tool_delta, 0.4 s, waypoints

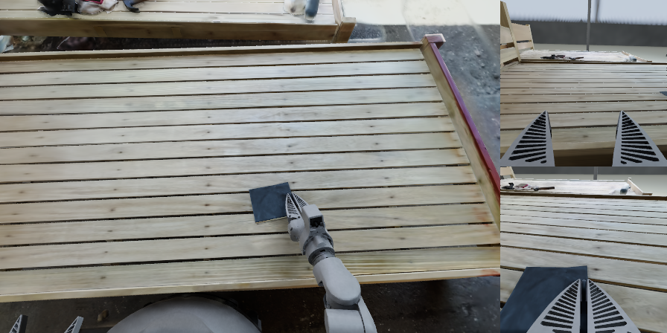R 143 764 182, -16 62 77, 98 0 20, 8. L -453 629 -139, 3 36 93, 100 -2 -2, 119. Camera 790, 1 93 36, 100 -1 0

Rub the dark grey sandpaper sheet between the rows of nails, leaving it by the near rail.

R503438509502500498492
